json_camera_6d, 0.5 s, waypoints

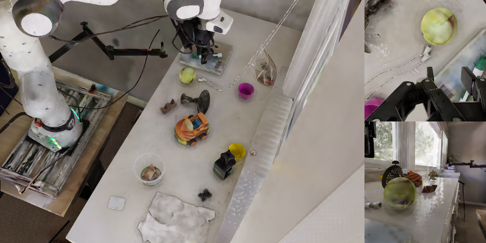R 72 -238 1212, -1 52 85, -34 -80 49, 43. Camera 1009, 0 -53 -85
{"arm": {"position": [0.072, -0.238, 1.212], "rotation": [-0.940, 0.285, -0.186, -0.340, -0.802, 0.491], "gripper": 0.043}}

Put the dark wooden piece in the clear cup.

{"arm": {"position": [-0.039, -0.094, 1.171], "rotation": [-0.731, 0.579, -0.360, -0.682, -0.621, 0.387], "gripper": 0.043}}
